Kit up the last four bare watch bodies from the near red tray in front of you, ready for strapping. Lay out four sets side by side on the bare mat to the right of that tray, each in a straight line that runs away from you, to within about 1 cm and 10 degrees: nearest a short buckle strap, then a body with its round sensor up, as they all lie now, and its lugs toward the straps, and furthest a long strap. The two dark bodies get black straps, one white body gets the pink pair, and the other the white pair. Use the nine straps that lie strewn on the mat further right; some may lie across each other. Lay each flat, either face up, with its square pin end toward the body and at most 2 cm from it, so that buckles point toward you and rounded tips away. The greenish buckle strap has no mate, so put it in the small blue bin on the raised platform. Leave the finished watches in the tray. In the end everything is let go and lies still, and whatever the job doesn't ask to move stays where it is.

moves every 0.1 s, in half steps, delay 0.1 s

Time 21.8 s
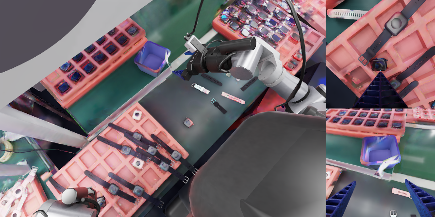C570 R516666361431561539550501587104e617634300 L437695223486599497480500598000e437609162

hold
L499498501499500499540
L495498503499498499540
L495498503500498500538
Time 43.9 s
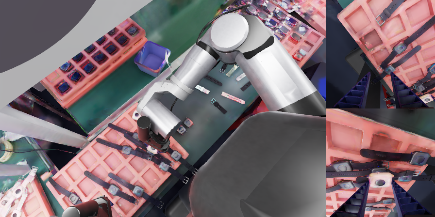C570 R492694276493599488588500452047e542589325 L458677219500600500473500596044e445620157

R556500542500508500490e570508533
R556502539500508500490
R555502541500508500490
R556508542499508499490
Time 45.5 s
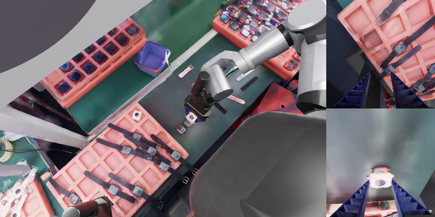C570 R535706312490599490573500432047e591590333 L458677219500600500473500596044e445620157

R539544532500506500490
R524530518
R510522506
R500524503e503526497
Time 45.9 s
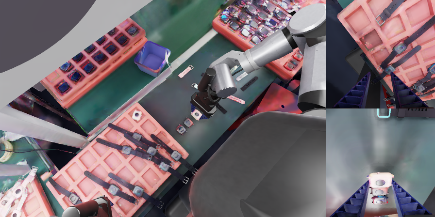C570 R541713318490599490571500429047e595593332 L458677219500600500473500596044e445620157

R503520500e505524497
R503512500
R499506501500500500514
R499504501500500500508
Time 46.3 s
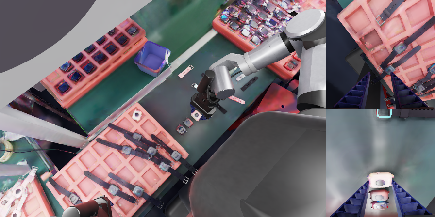C570 R541716317490599490571500430047e595595332 L458677219500600500473500596044e445620157

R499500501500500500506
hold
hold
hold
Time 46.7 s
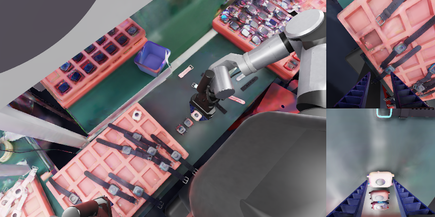C570 R541716317490599490571500429055e595595332 L458677219500600500473500596044e445620157

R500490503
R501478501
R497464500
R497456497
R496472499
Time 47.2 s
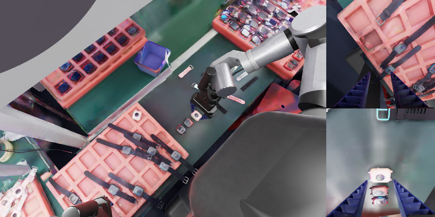C570 R541711318491599490571500429055e596593332 L458677219500600500473500596044e445620157

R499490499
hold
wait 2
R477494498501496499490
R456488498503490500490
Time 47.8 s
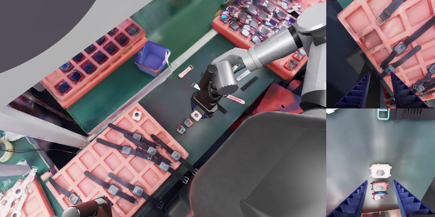C570 R541709318491599490571500430053e596591332 L458677219500600500473500596044e445620157

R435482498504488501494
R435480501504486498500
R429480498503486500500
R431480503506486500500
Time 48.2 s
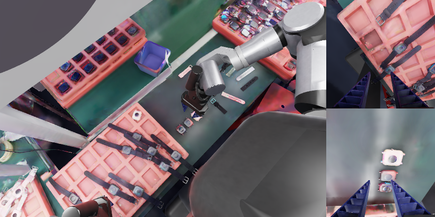C570 R529705317493599492577500437045e588593334 L458677219500600500473500596044e445620157

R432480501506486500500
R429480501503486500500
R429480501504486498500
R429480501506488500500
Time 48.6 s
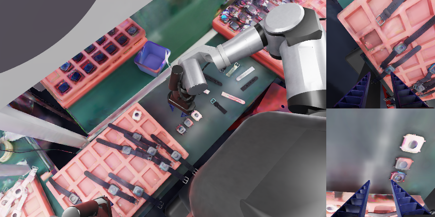C570 R515701316495600494584501445045e576594334 L458677219500600500473500596044e445620157

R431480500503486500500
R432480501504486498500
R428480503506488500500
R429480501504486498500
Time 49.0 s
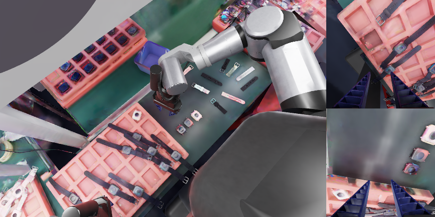C570 R501697316496600496589501455045e563595333 L458677219500600500473500596044e445620157

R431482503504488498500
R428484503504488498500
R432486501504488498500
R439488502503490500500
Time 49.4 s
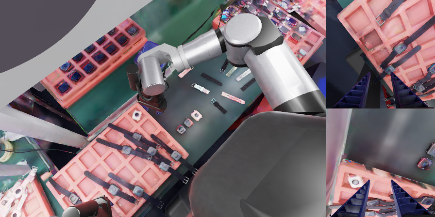C570 R487694315499600498593501464045e549596328 L458677219500600500473500596044e445620157

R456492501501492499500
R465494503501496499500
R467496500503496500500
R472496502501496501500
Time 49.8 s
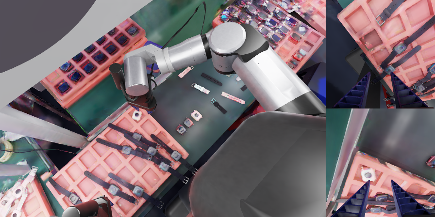C570 R478693315500600499595500470045e541597323 L458677219500600500473500596044e445620157

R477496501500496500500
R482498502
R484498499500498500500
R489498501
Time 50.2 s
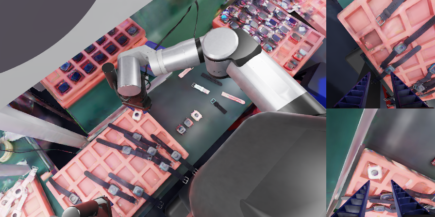C570 R474692315500600500596500473045e536598320 L458677219500600500473500596044e445620157

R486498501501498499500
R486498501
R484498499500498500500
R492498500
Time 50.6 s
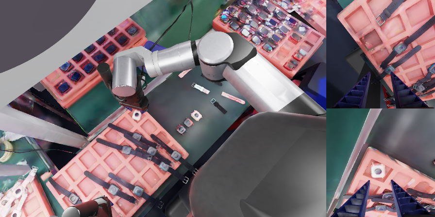C570 R472692315500600500597500474045e534598318 L458677219500600500473500596044e445620157

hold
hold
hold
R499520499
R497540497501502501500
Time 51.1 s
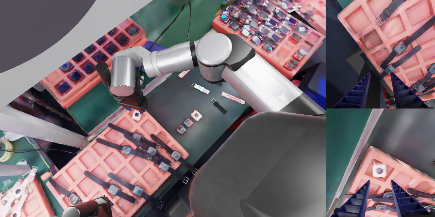C570 R471692315500600500597500475045e533599317 L458677219500600500473500596044e445620157

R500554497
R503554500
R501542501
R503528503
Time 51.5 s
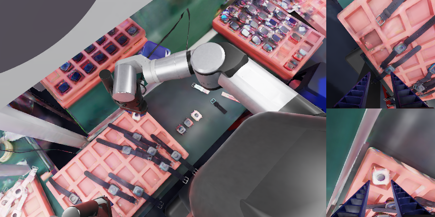C570 R470702314500600500597500474045e531604315 L458677219500600500473500596044e445620157

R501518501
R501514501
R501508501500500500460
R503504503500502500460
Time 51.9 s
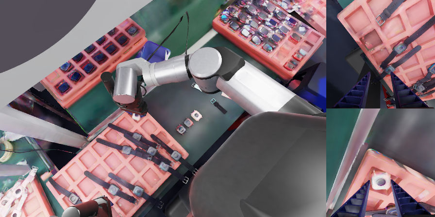C570 R470704314500600500597500474042e531606314 L458677219500600500473500596044e445620157

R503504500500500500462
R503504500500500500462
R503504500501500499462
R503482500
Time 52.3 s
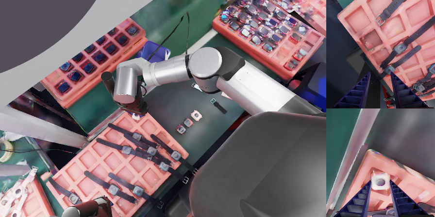C570 R470704314499600500596501474039e531606314 L458677219500600500473500596044e445620157

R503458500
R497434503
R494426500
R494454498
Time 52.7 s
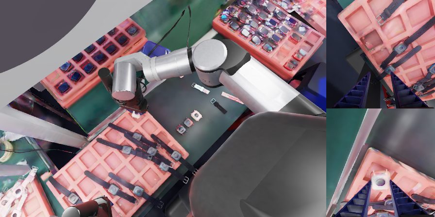C570 R471694315501600501596500473039e532601316 L458677219500600500473500596044e445620157

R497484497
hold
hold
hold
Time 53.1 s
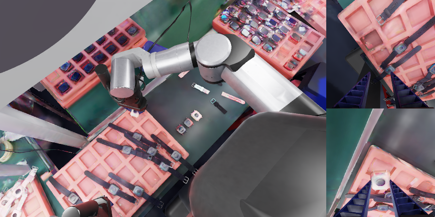C570 R470692314500600501596500474039e533598318 L458677219500600500473500596044e445620157

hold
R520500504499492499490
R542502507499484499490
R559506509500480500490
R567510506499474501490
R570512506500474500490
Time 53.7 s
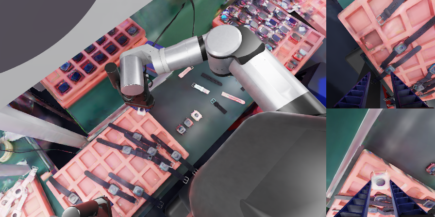C570 R481693317500600500599500487039e541597324 L458677219500600500473500596044e445620157

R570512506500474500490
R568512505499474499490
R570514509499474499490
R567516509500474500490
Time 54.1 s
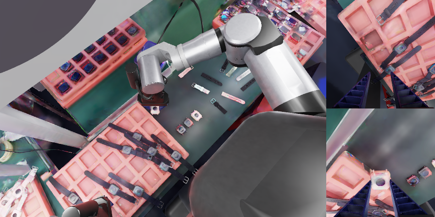C570 R493694318500600500600500504039e552595329 L458677219500600500473500596044e445620157

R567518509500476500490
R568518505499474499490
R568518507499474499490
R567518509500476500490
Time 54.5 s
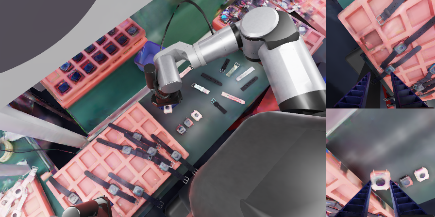C570 R507698321500600500597500522039e562594333 L458677219500600500473500596044e445620157

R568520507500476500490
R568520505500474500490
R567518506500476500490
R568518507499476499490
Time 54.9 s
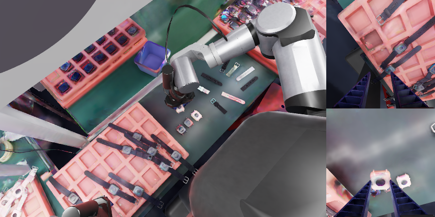C570 R521701323500600501592500540039e573593334 L458677219500600500473500596044e445620157

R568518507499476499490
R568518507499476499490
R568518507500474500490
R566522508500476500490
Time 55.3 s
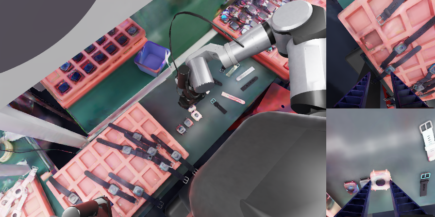C570 R535705325500600501583500556039e582592334 L458677219500600500473500596044e445620157

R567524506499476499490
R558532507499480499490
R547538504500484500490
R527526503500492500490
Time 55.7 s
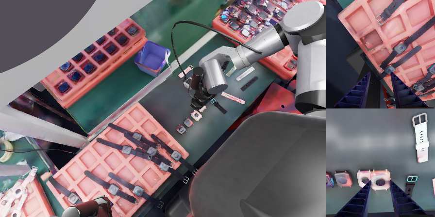C570 R547710327500600500572500569039e589592334 L458677219500600500473500596044e445620157

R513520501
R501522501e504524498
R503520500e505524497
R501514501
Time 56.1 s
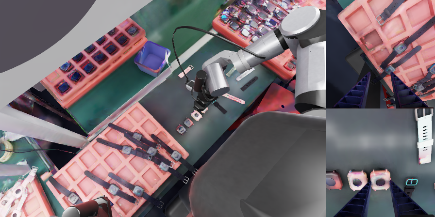C570 R550715327500600500571500570039e591595333 L458677219500600500473500596044e445620157

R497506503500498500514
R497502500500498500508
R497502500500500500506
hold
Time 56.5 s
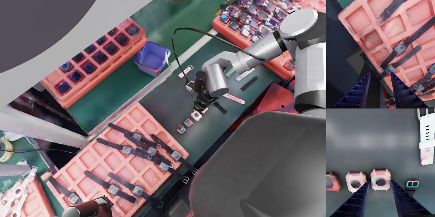C570 R550716327500600500571500571047e591596333 L458677219500600500473500596044e445620157

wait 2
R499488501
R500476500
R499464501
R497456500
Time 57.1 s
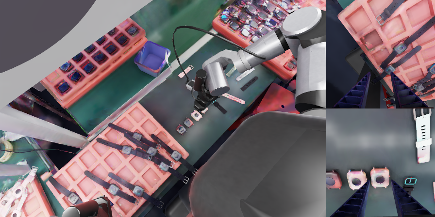C570 R550713327500600500571500570046e592594333 L458677219500600500473500596044e445620157

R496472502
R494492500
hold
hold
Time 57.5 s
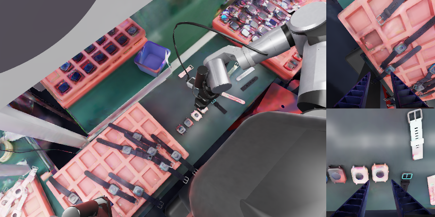C570 R550709327500600500571500570046e595591332 L458677219500600500473500596044e445620157

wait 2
R524500503e521492495
R583498509499504501500e565476481
R631494512500510500500e594458466
R615492506501508499500e573462469
R551496497e530482484
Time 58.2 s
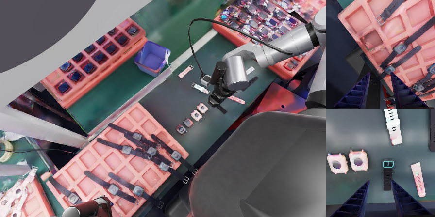C570 R567708330500600501573500568046e605586329 L458677219500600500473500596044e445620157

R511500497
hold
hold
hold
R501516499499500499487
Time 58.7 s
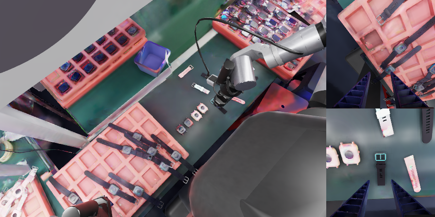C570 R571707329499600501574500568046e608585328 L458677219500600500473500596044e445620157

R503528500499500499487
R504528501500500500493
R507522501
R506512500
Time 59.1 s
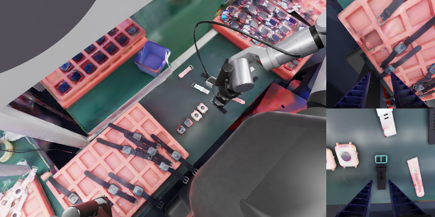C570 R571712329499600500573500568034e607587328 L458677219500600500473500596044e445620157

R504510501
R501512501
R503514500
R504514501
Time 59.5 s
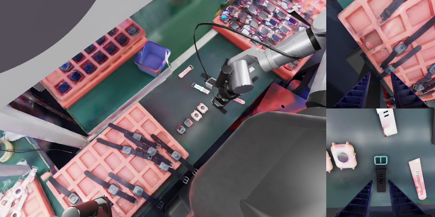C570 R571714329499600500573500568034e606589329 L458677219500600500473500596044e445620157

R503510503
R501508501
R501508501
R503506500
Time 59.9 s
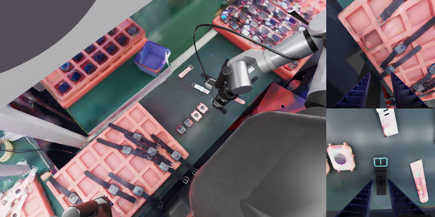C570 R571716329499600500573500568034e605590329 L458677219500600500473500596044e445620157

R503504500
hold
hold
hold
R501502501
R501504501
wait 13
R501504501500500500466
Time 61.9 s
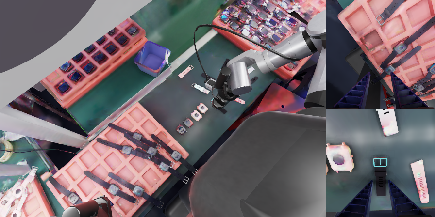C570 R571717329500600500573500568034e605590329 L458677219500600500473500596044e445620157

R501504501500500500466
R499500499500500500480
R500500497500500500482
R500498497500500500482
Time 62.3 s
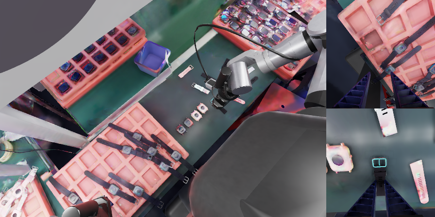C570 R571717329500600500574500567018e605590329 L458677219500600500473500596044e445620157

R501498499500500500482
R501486499
R500474500
R496460502
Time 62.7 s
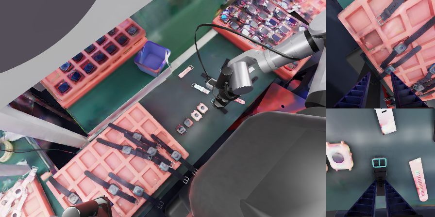C570 R572715329500600500574500567018e606589329 L458677219500600500473500596044e445620157

R493452502
R496470502
R494490500
hold
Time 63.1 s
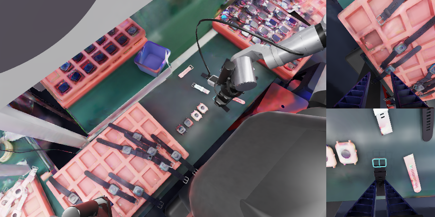C570 R572709329500600500574500567018e608585327 L458677219500600500473500596044e445620157

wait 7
R500500500500546500490
R500500500500594500490
R504502504500606500490
R504502504500606500490
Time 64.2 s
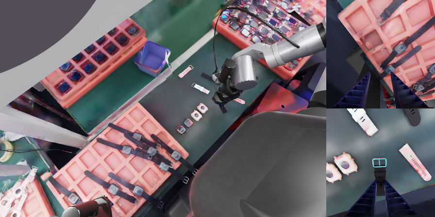C570 R571708329500600500596500529018e609584327 L458677219500600500473500596044e445620157

R504502501500608500490
R504500501500608500490
R504500501500606500490
R501502499500606500490
